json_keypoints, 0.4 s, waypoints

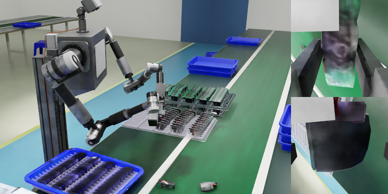R 406 -132 153, 0 72 -69, 0 -69 -72, 69. L 437 -112 157, 8 -70 -71, 0 72 -70, 23. Camera 528 -1777 873, -10 93 -34, 99 10 0
{"right": {"points": [406.1, -218.1, 236.0, 405.8, -100.7, 184.9, 405.9, -162.8, 120.5]}, "left": {"points": [428.4, -28.5, 242.2, 437.4, -96.5, 141.5, 437.5, -127.4, 171.5]}}

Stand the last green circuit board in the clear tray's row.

{"right": {"points": [406.6, -265.4, 281.5, 407.0, -147.5, 231.0, 406.5, -210.1, 165.8]}, "left": {"points": [419.2, 13.8, 254.9, 425.7, -55.2, 155.7, 430.0, -78.0, 176.8]}}
